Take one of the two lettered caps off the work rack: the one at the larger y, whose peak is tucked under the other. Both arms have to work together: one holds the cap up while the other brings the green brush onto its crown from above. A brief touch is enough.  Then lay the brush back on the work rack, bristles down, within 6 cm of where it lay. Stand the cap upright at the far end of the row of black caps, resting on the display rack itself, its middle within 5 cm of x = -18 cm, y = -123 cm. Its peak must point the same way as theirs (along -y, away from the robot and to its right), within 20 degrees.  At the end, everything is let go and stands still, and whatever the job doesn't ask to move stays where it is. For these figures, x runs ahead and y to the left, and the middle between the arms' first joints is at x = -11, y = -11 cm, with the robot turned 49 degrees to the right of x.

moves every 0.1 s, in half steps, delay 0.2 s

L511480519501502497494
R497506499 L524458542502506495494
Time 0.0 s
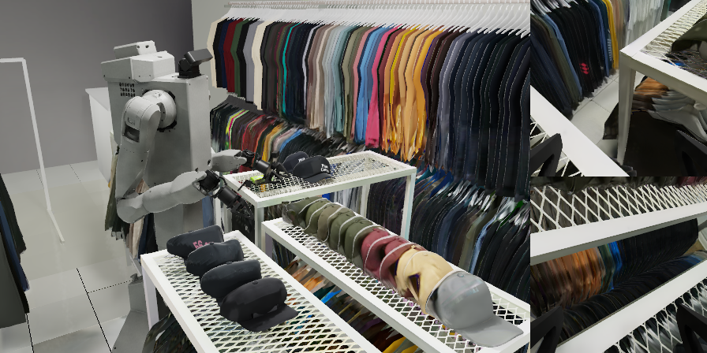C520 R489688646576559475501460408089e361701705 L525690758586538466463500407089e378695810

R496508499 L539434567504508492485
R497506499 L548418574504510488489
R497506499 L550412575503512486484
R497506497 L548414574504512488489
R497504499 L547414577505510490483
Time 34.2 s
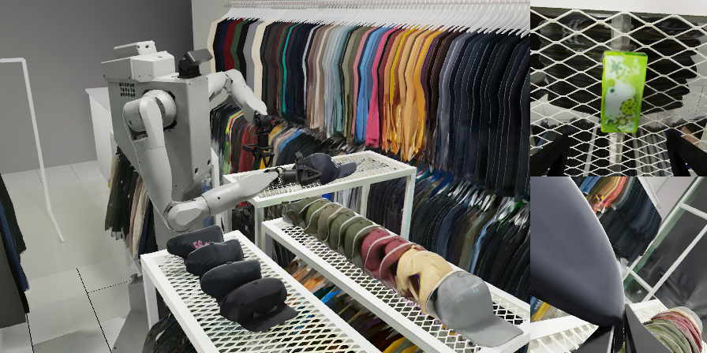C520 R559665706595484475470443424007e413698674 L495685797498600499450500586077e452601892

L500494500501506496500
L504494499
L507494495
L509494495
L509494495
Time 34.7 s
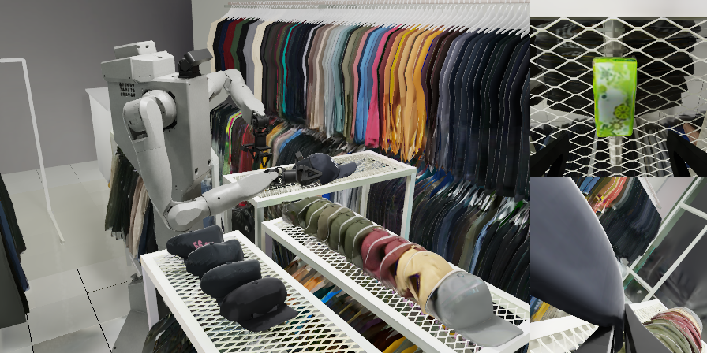C520 R559665706595484475470443424007e413698674 L493686798499600501453499588077e451600892

L509494495
L508494497
L506496498
L504496499
L504496499
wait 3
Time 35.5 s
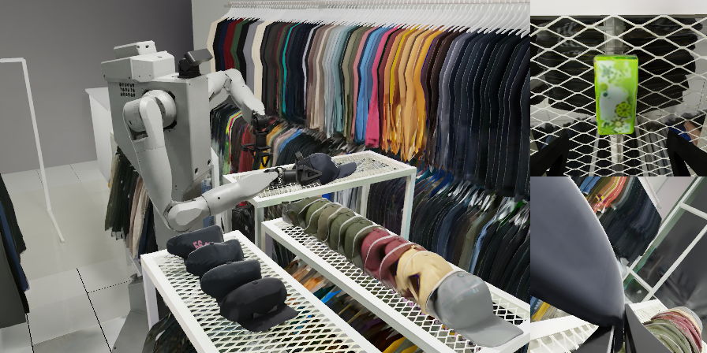C520 R559665706595484475470443424007e413698674 L493685798499600500454499589077e452601892

hold
L504530501
L509558501
L503552501
L496548501
L502546499
L501548504
L496540499
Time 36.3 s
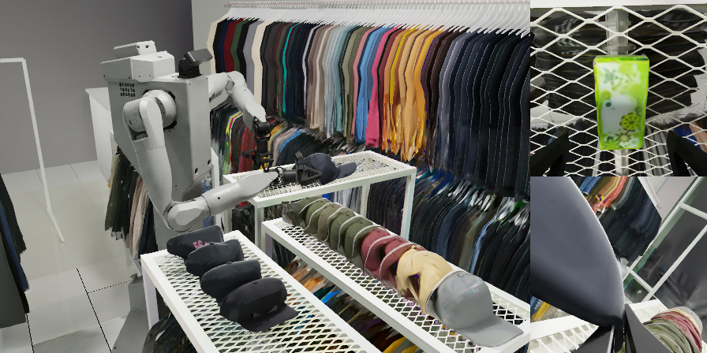C520 R559665706595484475470443424007e413698674 L496694798501600500455501589077e454603891

L497532499
L496528501
L496524501
L496520501
L496520501
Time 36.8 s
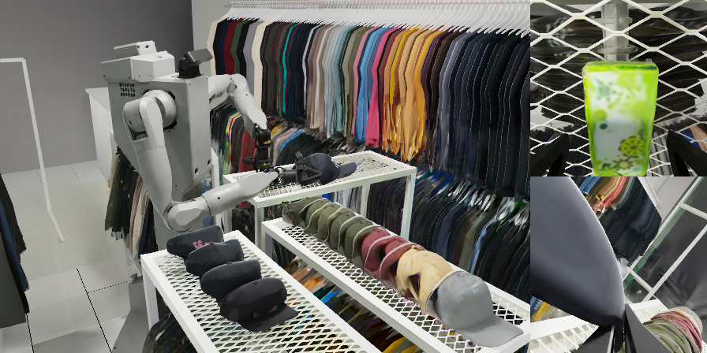C520 R559665706595484475470443424007e413698674 L496702798500600500455500589077e456606890

L496520501
L496520501
L496516499
L496510501501500502460
L496506501501500502460
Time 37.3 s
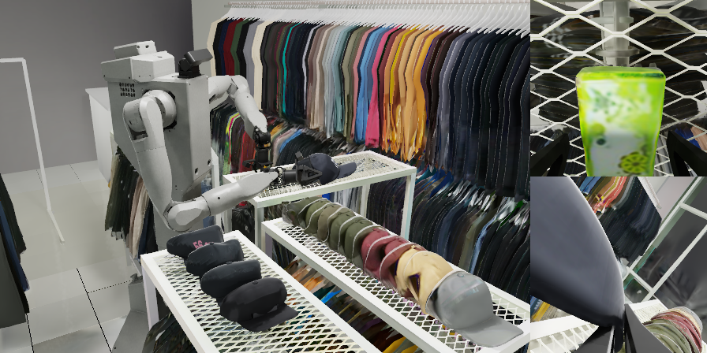C520 R559665706595484475470443424007e413698674 L496706798500600500455500589077e457608890

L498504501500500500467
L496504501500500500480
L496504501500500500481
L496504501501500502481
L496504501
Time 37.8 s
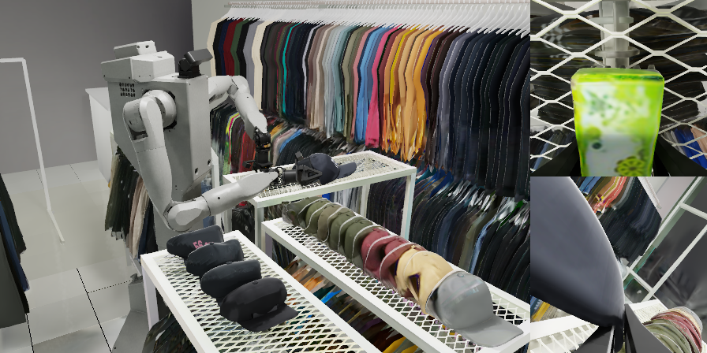C520 R559665706595484475470443424007e413698674 L496706798500600500455500589050e458608890

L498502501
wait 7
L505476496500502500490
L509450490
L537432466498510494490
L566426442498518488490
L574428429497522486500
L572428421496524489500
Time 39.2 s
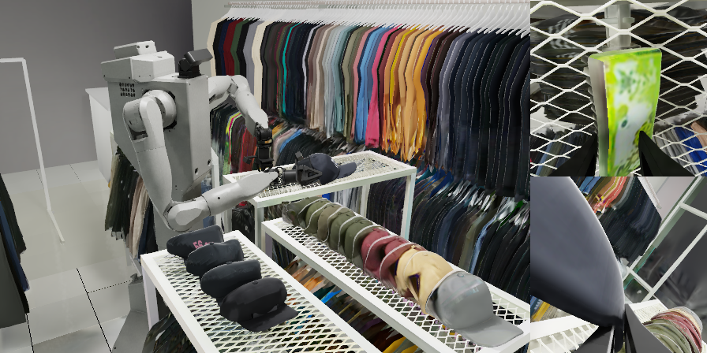C520 R559665706595484475470443424007e413698674 L501697794501600501460499592027e461609888

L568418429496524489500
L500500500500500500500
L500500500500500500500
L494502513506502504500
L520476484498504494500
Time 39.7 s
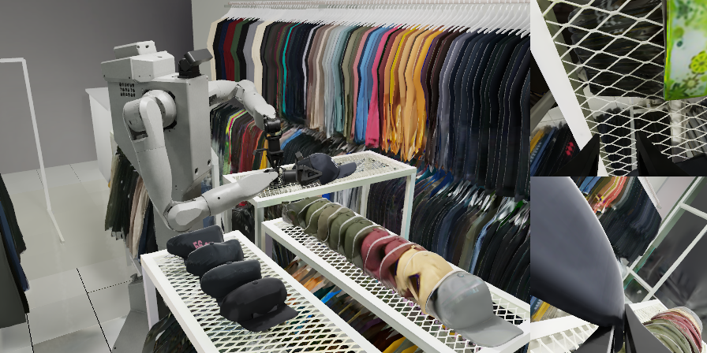C520 R559665706595484475470443424007e413698674 L510688783506600499471503596029e470614883

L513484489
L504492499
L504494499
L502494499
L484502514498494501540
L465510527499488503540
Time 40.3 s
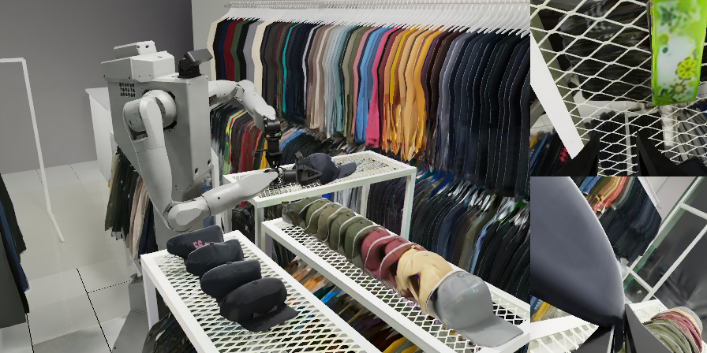C520 R559665706595484475470443424007e413698674 L510688783505600500472502596029e469614883

L453518540499484504536
L448522540500486506517
L454528538500486506506
L462532531499488504500
L475522520501492502500
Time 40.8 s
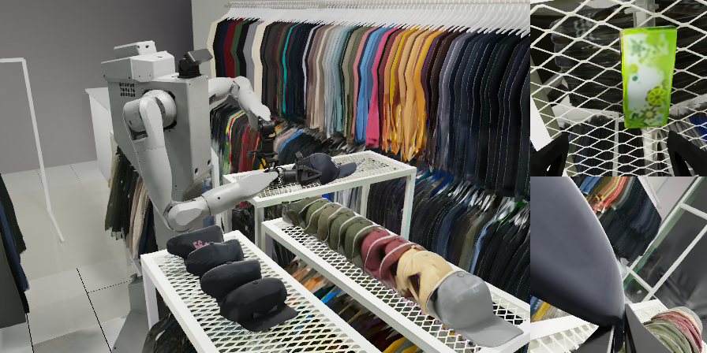C520 R559665706595484475470443424007e413698674 L502691789503600499463502593079e462610887

L488524508
L500528500
L497534499
L497522499
L499516498
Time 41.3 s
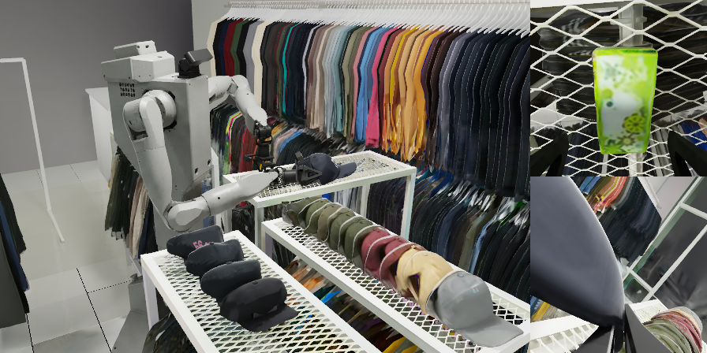C520 R559665706595484475470443424007e413698674 L498698793502600499459501591079e459608889

L500516500
L500518500
L500516500
L501516497
L499518498
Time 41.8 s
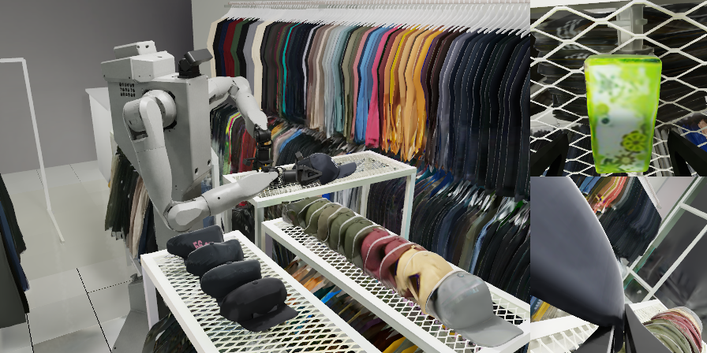C520 R559665706595484475470443424007e413698674 L497702793502600499459501591079e460610888

L497514499
L499508498500500500460
L500502500500500500460
L502500499500500500466
L500502500500500500480
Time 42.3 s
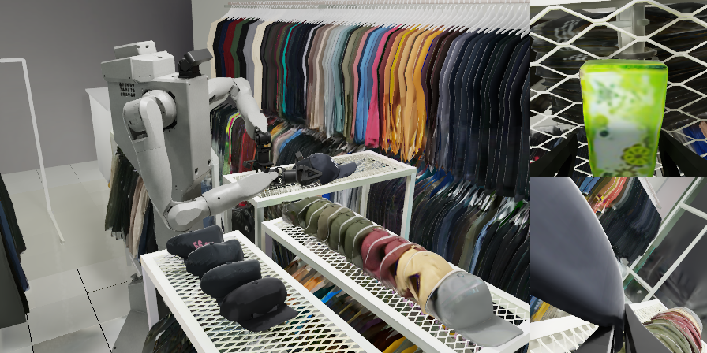C520 R559665706595484475470443424007e413698674 L497705793502600499459501591057e461611888

L500502500500500500480
L500500500500500500480
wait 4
L506474494
L514446486499504498490
L545428460498512494490
L570424439499520490490
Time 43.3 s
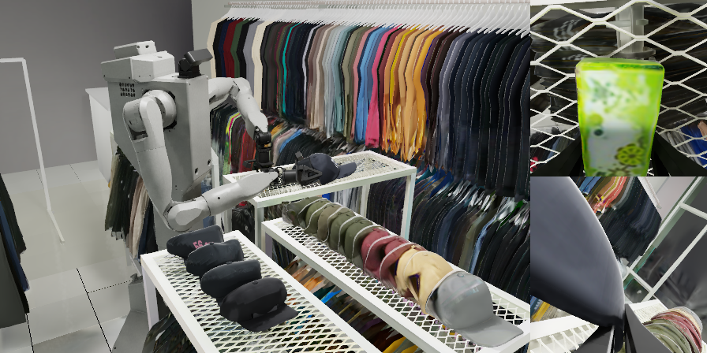C520 R559665706595484475470443424007e413698674 L498703793501600500459500591050e462611887

L577424426498522488490
L574420422496524489490
L566410434496524489490
L561402440498524488490
L559396445498522488490
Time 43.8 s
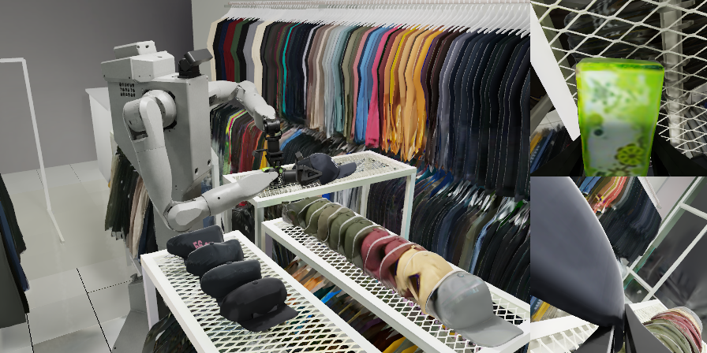C520 R559665706595484475470443424007e413698674 L514683777509600498477504597050e474615880

L559396445498522488490
L558396443498524488490
L558394443498524488490
L558394443498522488490
L559394445498522488490
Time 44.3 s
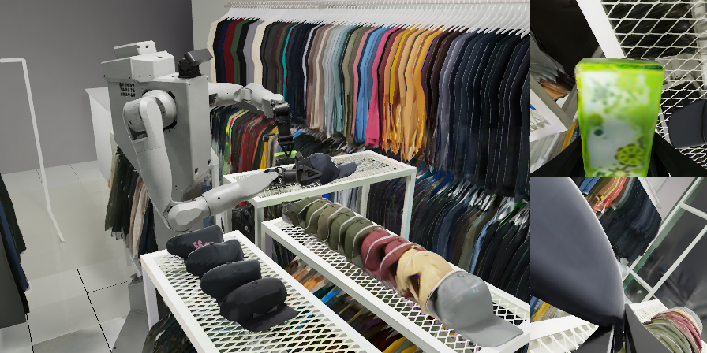C520 R559665706595484475470443424007e413698674 L527661766516599495495505600050e485616871

L564406437499520490490
L572416429497518491490
L566446430497514492490e558470437
L557468439498508494490e546464445
L559474445501506496490e541464449
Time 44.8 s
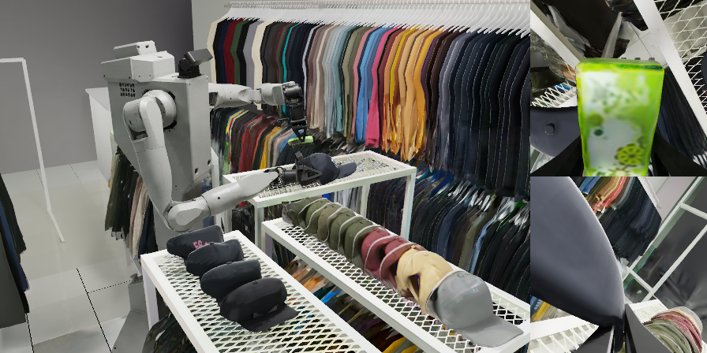C520 R559665706595484475470443424007e413698674 L544640750522597490513507599050e500614856

L547468460498504494490
L541472455498504494490
L540490458499504498490
L547494460499504498490e526468461
L533494463e521460469
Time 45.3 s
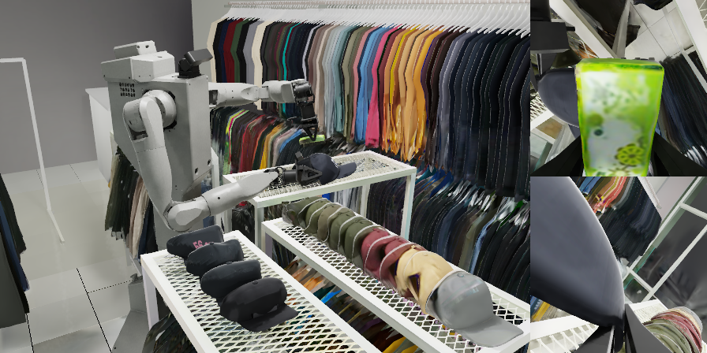C520 R559665706595484475470443424007e413698674 L556637740523597490516507599050e508609846

L525480476
L527474482498502494490
L520492484
L514506485e507476489
L510508486e506472492
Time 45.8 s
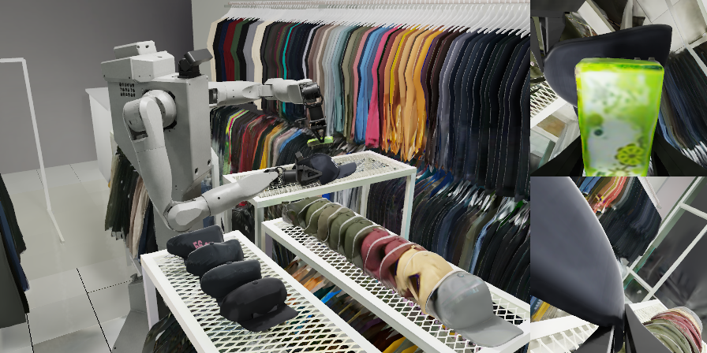C520 R559665706595484475470443424007e413698674 L562637734524596489518507598050e512605840

L514494491
L517478488
L513492489
L509500488e504482492
L506500494e503482497
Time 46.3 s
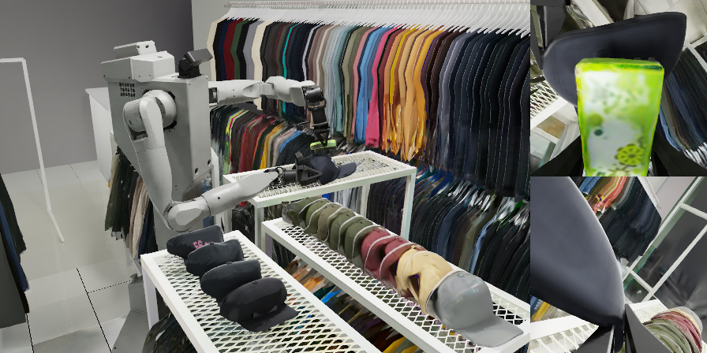C520 R559665706595484475470443424007e413698674 L564640732524597489518507598050e513602838

L503488497
L503482497
L504488499
L502492499
L502492499
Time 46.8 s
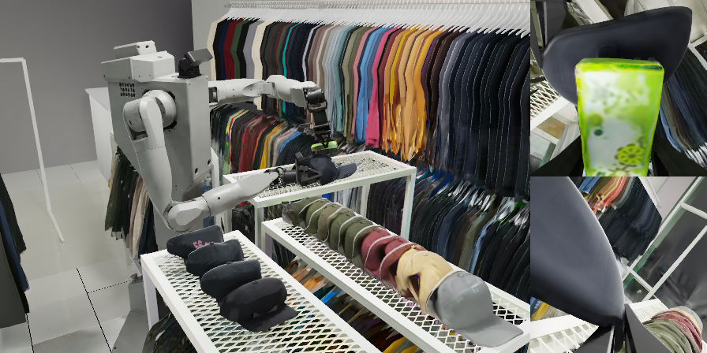C520 R559665706596484475470442424007e413698674 L565641731524597490518506598050e514601837

L502492499
L500494500
hold
hold
hold
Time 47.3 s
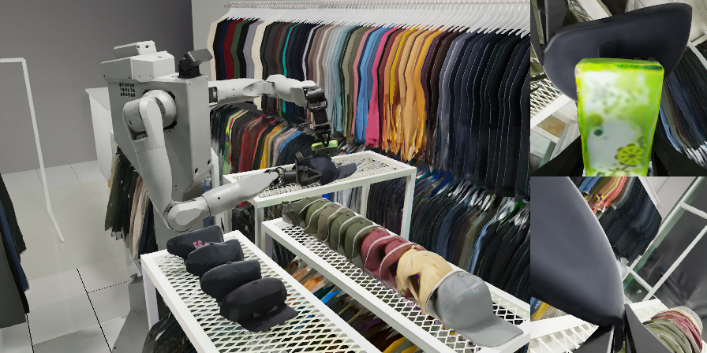C520 R559665706595484475470443424007e413698674 L565640731524596489518506598050e514600837

hold
L500512500
L500522500
L500526500
L499526503
L499526503
L499522503
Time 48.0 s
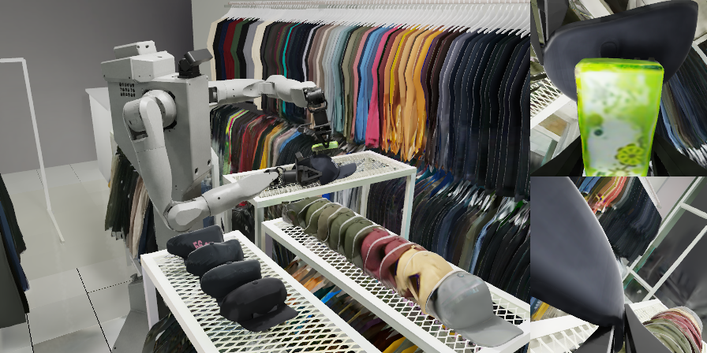C520 R559665706595484475470443424007e413698674 L566642730525596488519507598050e514601837

L498526501e499498503
L497530503e499500503
R499494503 L497522503
R498486501 L496516501
R499488503 L496516501
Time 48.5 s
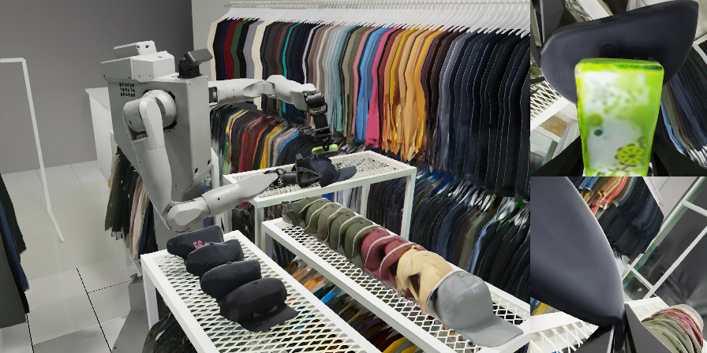C520 R559667706596486475471442424007e412698674 L566645730525596488519507598050e514601837

R499488503 L497516503
R501490502 L497514503
R501490502 L496514501
R499492503 L496512501
R501492502 L496510501
R500492500 L496506501
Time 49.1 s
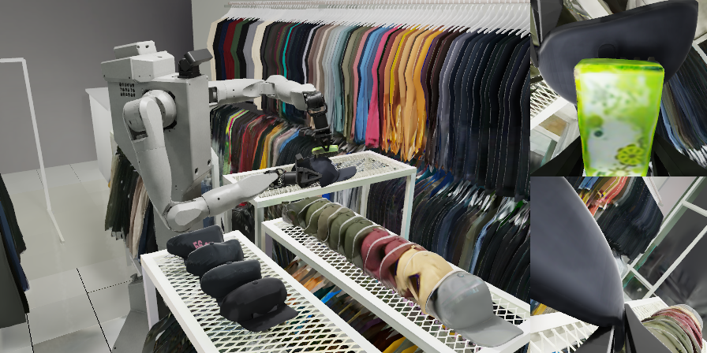C520 R559667706596486475471442424007e412698674 L566645730526596489519507598050e513601837

R500492500 L496506501
R500492500 L496506501
R500494500 L496506499
L496506499
L496508501
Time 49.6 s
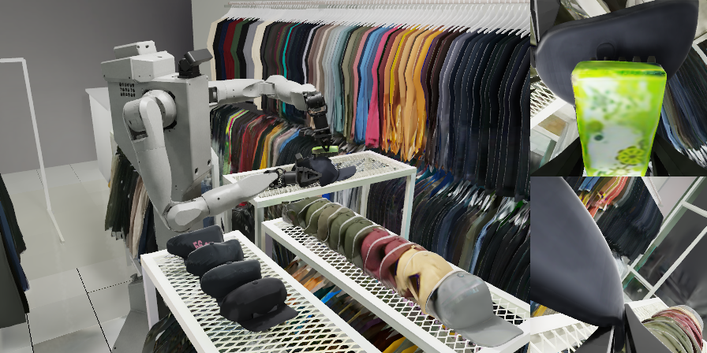C520 R559667706596485475471442424007e412698674 L566646731526596489519507598050e513601837

L496506501
L496506501
L496506499
L496506499
L494478502
L494450502
L475444520
R501514497 L460448538
R501528497498502507493 L452458551499498498490
R488532483500502511494 L459468557501494497490
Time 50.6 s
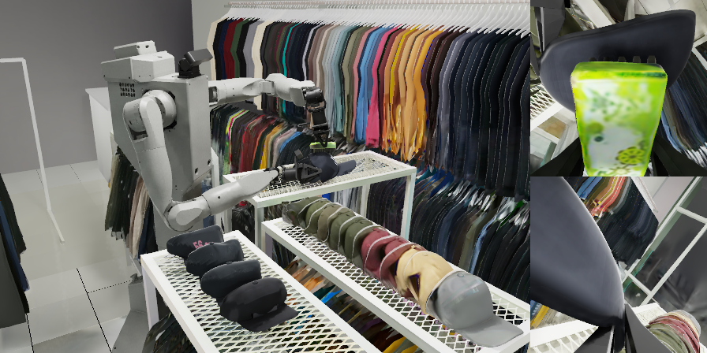C520 R559661707595481475469444423007e413698674 L562641732523597489519507598049e512599839

R476522468501504508494 L458474553499494498490e465480557
R468506458500504506494 L451478554e461482558
R478512468500504506494 L473476537
R470510464500504506494 L477482536499494496490
R460506453501504508494 L467492539499492498490
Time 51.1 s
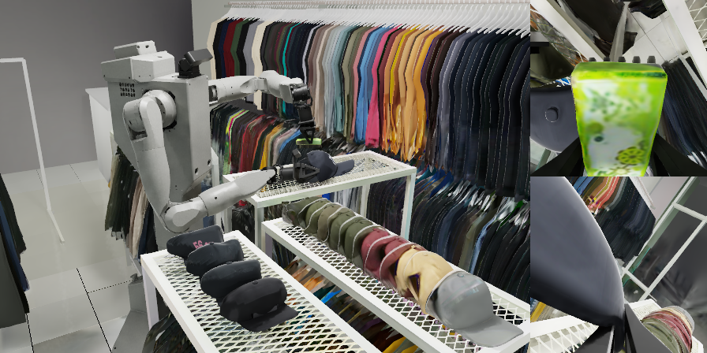C520 R556660701595482473468444424007e410699671 L549640745521597491517506598049e505597852

R450496444502504506494 L451498547499494498490
R467508455500504506494 L472496540
R468512458500504506494 L479508535500492500490
R460508455501504508494 L474522533501490502490
R450496444500506506494 L463534539501490502490
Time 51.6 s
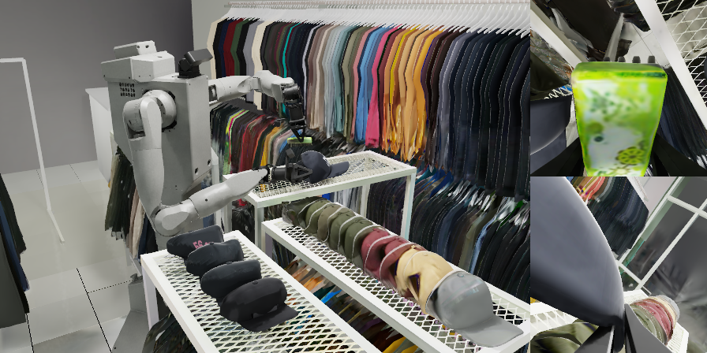C520 R547658690594486469467443425007e401699664 L540642754521597491511507599049e497599863

R464506453500506506494 L477520531500492500490
R466510457501504508494 L482522528500490500490
R460506455503504508494 L482532526499488503490
R451496445502504506494 L474542528499488504490
R464506453500504506494 L482532526501490502490
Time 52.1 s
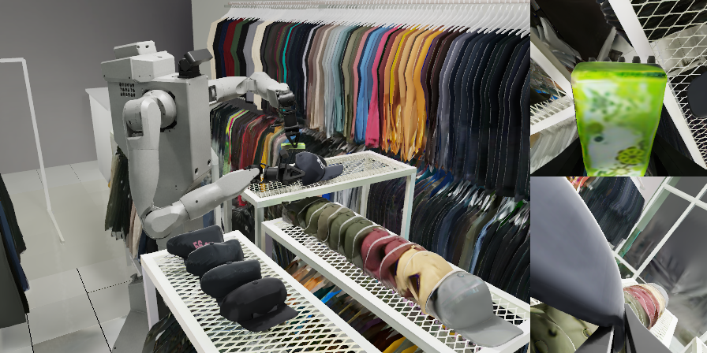C520 R537654679593488465465444425007e393699659 L532653760518598493502507600049e491602868

R464508460499504509494 L485528524500490500490
R458508453501504508494e453498487 L481532524500488500490e475524520
R450498444502506506494e446496485 L474542528501488502490e471528521
R464506458500504506494 L478538527501490504490e475522520
R466510465501502508494 L475544530502488506490
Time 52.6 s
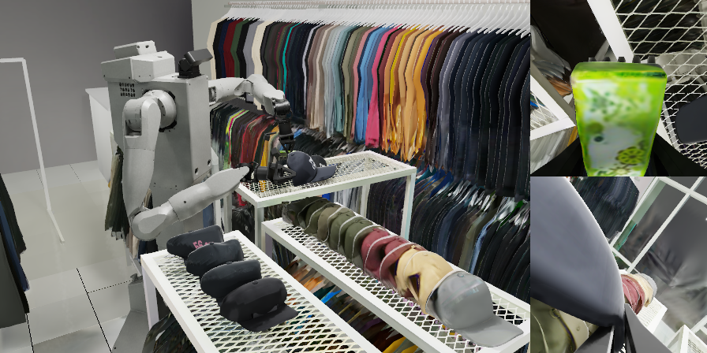C520 R528651667592490461463444426007e385698654 L526662766516599494494507600049e486605872

R460506455501504508494 L477542530499486504490
R451494439500508506494 L477544531501486502490
R464502458500504506494 L485530524501490502490
R466508463501502508494 L483528523501492502490
R461508457503502508494e453492493 L481532524500490500490
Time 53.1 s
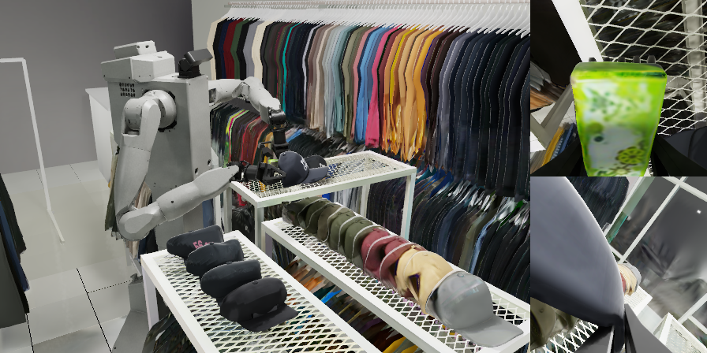C520 R518647653589492456460443428007e374696649 L518677774510599497482504598049e479610877

R452498443502506506494e449490493 L477542531501486502490
R463504462500506506494 L482532526501490504490
R465510468501502508494 L482524528501490502490e472510516
R460506455503502508494 L478524529498488501490e465508521
R451494441500506506494 L462540541499484504490e454504527
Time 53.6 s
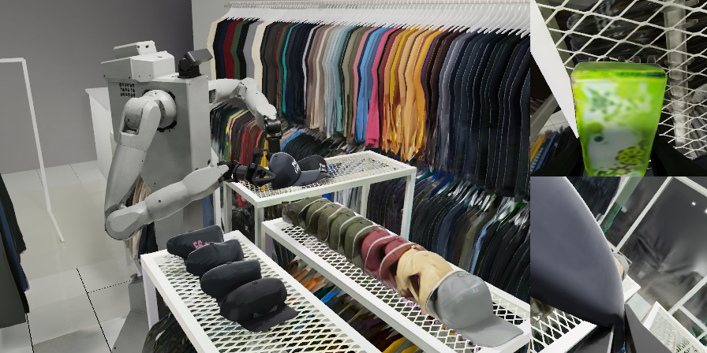C520 R510646644588496454460443428007e366694646 L512686779507600498475503597049e474611881

R466504463500504506494 L457544545503486508490e458500524
R468510469503502508494 L462536548502488506490e456492524
R461506457503504509494 L469524545501488502490
R451496441501506508494 L472520546501488502490
R468504463500502506494 L481512535503492501490
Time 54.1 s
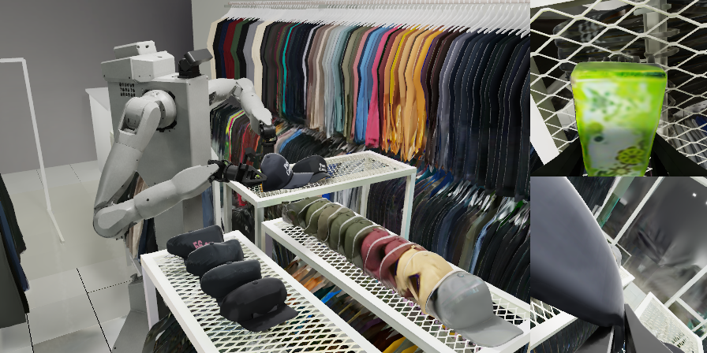C520 R499643630586499449457443429007e356690642 L502696787503600498465503593049e465611886

R469508467503502508494e463486498 L489512527502494499490
R462506458505502507494 L495514521499496498490
R449494442502508506494 L494518524500496500490
R466506465503504508494 L497512522
R470510470503502508494 L508506510
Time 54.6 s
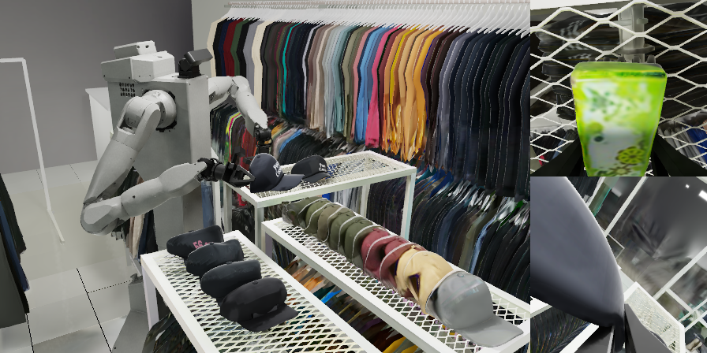C520 R490639619584500446456443431007e347686641 L497701793501600498460502592049e459609889

R464504458503502508494 L513504502
R453492440500506506494 L515506501
R468504465503502508494 L513506502
R471510468505502507494 L514504503
R466506457505502507494 L514504503
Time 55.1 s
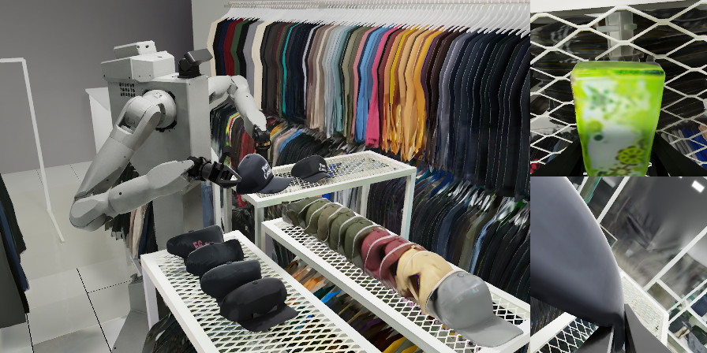C520 R480636607581503442454442433007e339682640 L495703795500600498459502591049e458608890

R454494438502508506494e459470491 L512500504
R471508461502504506494e469474490 L511498502
R480514461503502508494 L511498502501498497526
R478514444505502507494 L510498503501498497526
R470508423502508506494 L506496500501500497521
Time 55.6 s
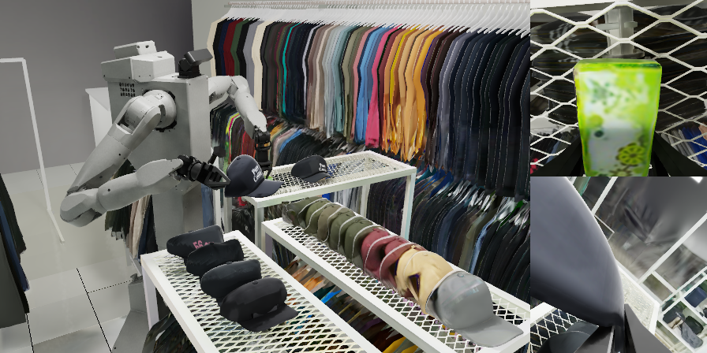C520 R472635597580508441455442432007e331677639 L496704796501600499459502591054e458608889

R482514449502504506494 L501494496
R491520452505502507494 L501496497
R495522438505504507494 L499498498
R493520422502506506494
R497518444502504506494e493478475
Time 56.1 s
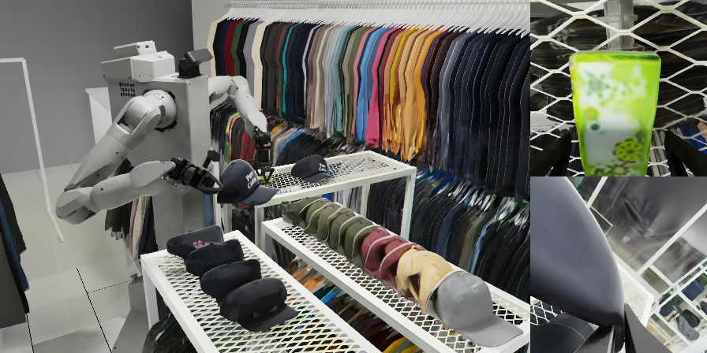C520 R467636581577510437453442434007e329674637 L497705796502600499458501591074e458608889

R505520449e500478470 L502484499
R513524442502502506494 L502470499
R513530423502504506494 L504460499
R510524443503504503494 L503472503
R514520450503502503494 L501466502
